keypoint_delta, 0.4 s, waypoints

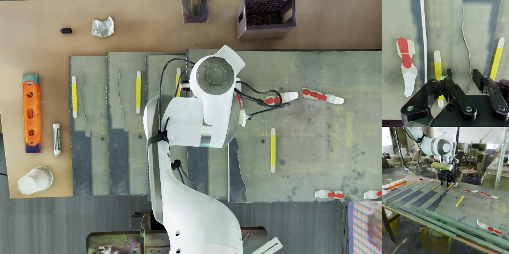R 48 949 50, 0 100 -1, -100 0 -2, 44. Camera 1046, 1 100 -6, 100 -1 0

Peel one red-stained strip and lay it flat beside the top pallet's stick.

R524447504505499500496499499
